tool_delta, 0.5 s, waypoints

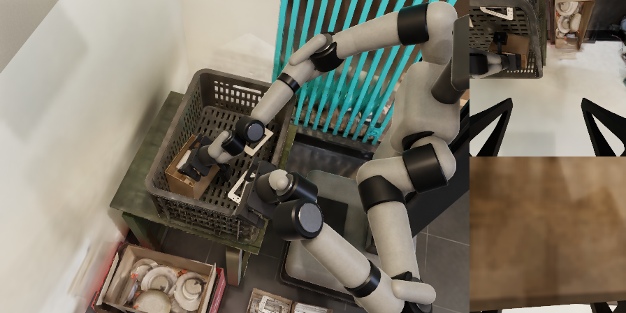R -140 1040 598, -68 68 26, -35 0 -94, 83. L 20 778 354, -52 84 18, -30 1 -95, 89. Camera 1702, 0 86 51, 100 0 0

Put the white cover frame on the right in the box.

R508465436487521470501 L500500500500500500500
